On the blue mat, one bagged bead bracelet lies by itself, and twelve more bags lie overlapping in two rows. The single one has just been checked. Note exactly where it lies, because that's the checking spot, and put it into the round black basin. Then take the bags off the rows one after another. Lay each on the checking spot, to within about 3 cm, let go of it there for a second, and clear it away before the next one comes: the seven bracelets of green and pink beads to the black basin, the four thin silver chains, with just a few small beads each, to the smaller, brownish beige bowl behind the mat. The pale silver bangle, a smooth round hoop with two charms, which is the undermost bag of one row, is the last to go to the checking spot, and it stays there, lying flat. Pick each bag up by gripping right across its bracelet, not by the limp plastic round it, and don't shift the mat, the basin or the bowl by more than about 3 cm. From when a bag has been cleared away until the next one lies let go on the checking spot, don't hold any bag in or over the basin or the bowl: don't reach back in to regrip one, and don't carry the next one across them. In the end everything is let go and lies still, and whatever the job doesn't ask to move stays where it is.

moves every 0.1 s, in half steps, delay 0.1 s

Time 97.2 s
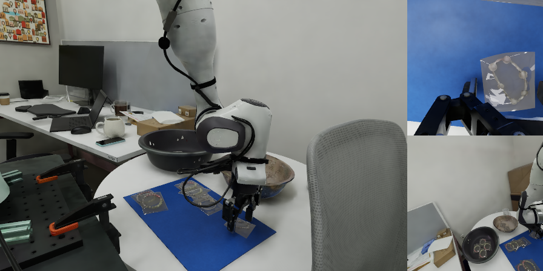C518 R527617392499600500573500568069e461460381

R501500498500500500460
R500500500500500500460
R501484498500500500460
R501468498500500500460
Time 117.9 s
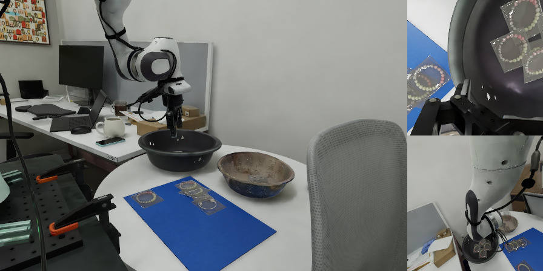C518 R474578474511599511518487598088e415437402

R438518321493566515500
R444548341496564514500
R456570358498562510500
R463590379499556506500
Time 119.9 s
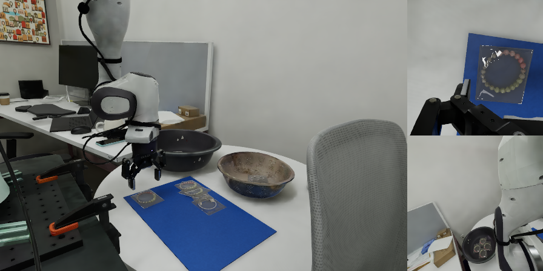C518 R455607423500600500570500571088e428441400

hold
hold
R503498497
hold
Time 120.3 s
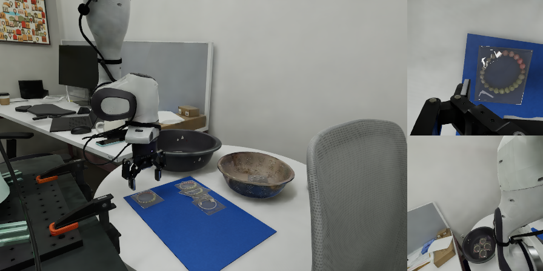C518 R456607423500600500570500571088e427441400

hold
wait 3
R498512499
R498524499499498502500
R498542499
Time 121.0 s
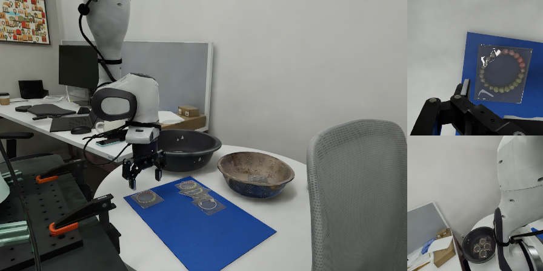C518 R456607423501600500570500571088e428442401

R500558500
R499558502
R501554503
R500538504
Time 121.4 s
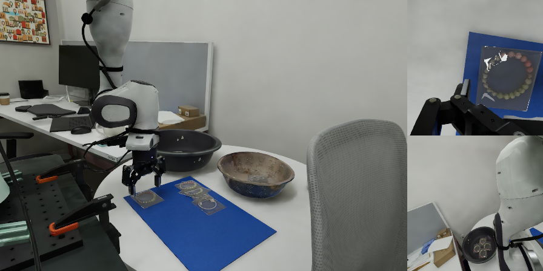C518 R455613422500600498569501572088e429446403

R501524507
R500512509
R500506509
R498502508
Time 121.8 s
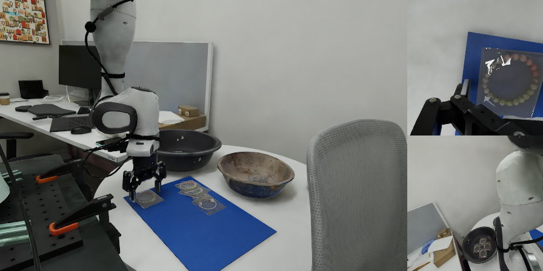C518 R456617422501600498569501572088e431450404

R499502506
R498502504
hold
hold
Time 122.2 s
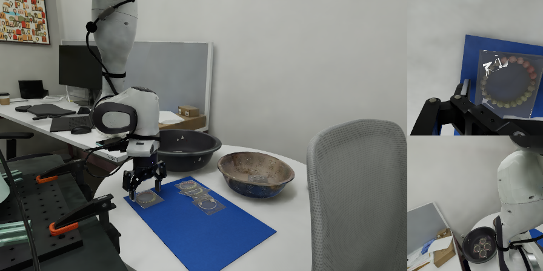C518 R456617423500600500570500572088e433450403

hold
hold
hold
hold
hold
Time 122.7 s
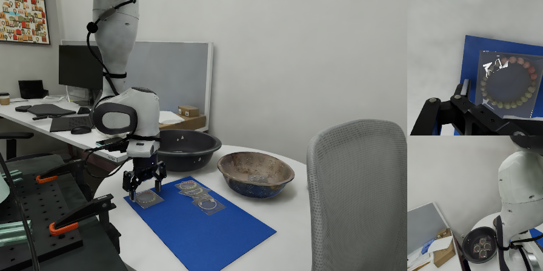C518 R456617423500600500570500572088e433450403

hold
hold
hold
R501502498500500500460
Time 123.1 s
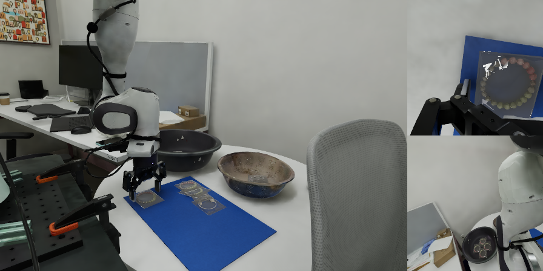C518 R455617423500600500569500572088e433450403

R501502498500500500460
R501502498500500500460
R501502498500500500460
R505488498500502500460
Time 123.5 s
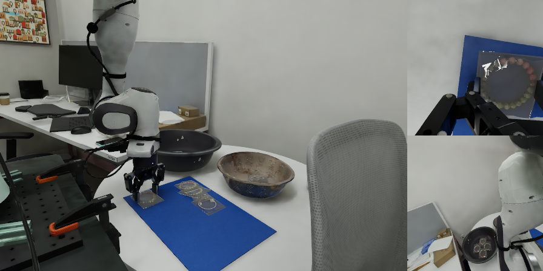C518 R456617423500600500569500572066e433450403

R509474495500502500460
R523440489500502500460
R536408484
R552392473
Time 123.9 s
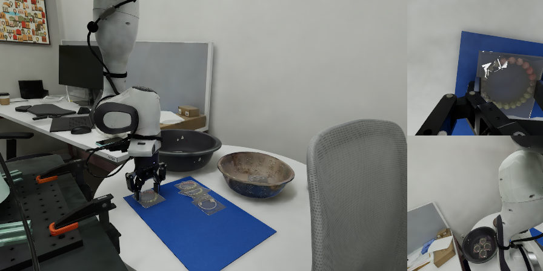C518 R460614423502600500570498572065e433447401

R558386465
R580416451499498506490
R598448440498498508490
R616478430500498509490
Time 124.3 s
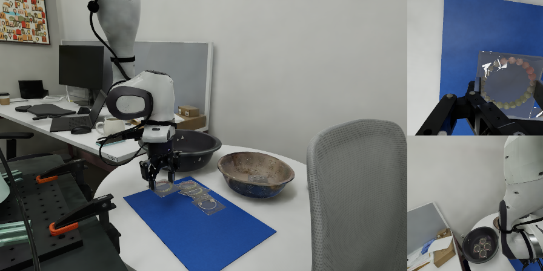C518 R471604419504600500570497571065e432440397

R629498427500498509490
R639510432500498509490
R646518438500498509490
R645524444501496507490
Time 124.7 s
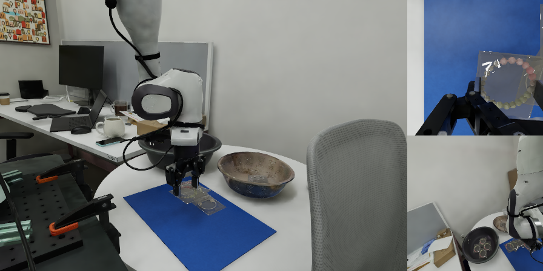C518 R492602407503600500570498571065e441440390

R643530448501496507490
R632534453501496507490
R623538458501496507490
R598546469502496505490
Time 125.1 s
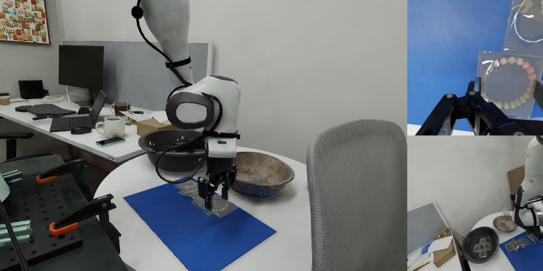C518 R513605397502600500570499571065e451447385

R578552479500498504490
R548552491500498504490
R526550501499496506490
R512540508501496507490
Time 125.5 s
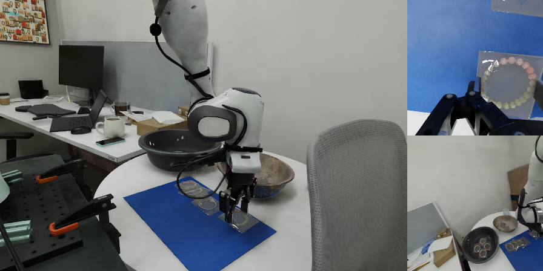C518 R526612392503600499571499571065e458456383

R505530509501496507490
R503516508502496505490
R500506509502498505490
R498500508504498506490
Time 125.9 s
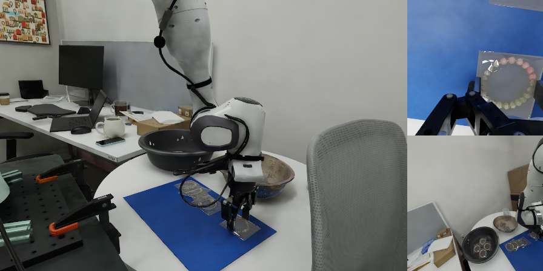C518 R526616392502600499570499571065e459460384

R497498507504498506490
R497498507504498506523
R495498506504498506523
R497502507502498505523
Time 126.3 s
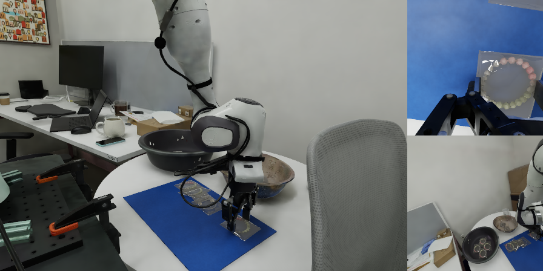C518 R526617393502600499570500572068e459460384

R497506505503500503516
R498504504501500503506
R497506503
R497504503
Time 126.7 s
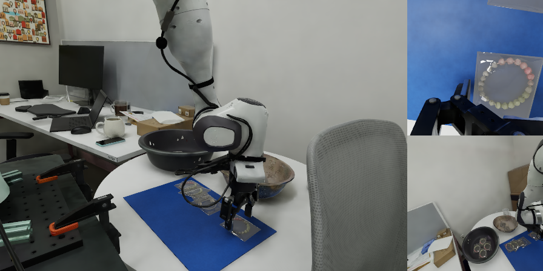C518 R526617393500600500569500572088e460460383

R497504501
hold
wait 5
R499500502500500500460
R499500502500500500460
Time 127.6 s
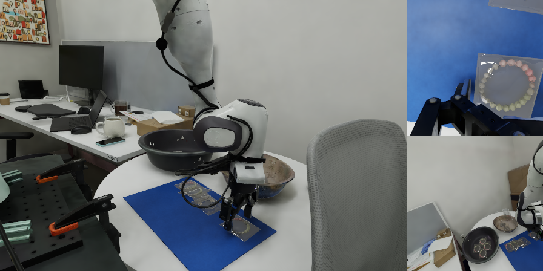C518 R526617393500600500569501572086e460461383

R499500502500500500460
R499500502500500500460
R499482502500500500460
R499466502500500500460
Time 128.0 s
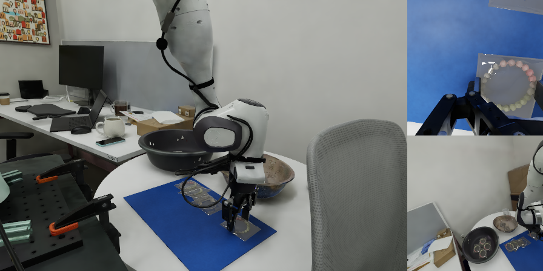C518 R526617393499600500569501572065e460460384

R491430520500500500460
R480394537
R459368569501496498490
R436354594501492498490
